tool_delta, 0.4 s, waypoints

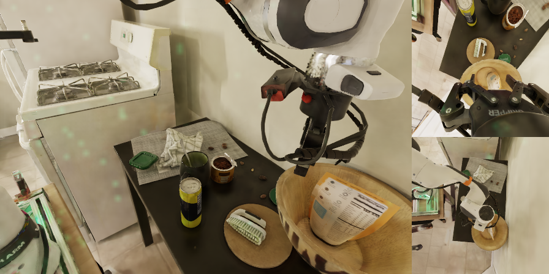R 209 272 332, -3 100 -2, 47 3 88, 88. Camera 522, 1 54 84, 100 -2 0

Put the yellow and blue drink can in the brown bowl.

R660441523497497472500
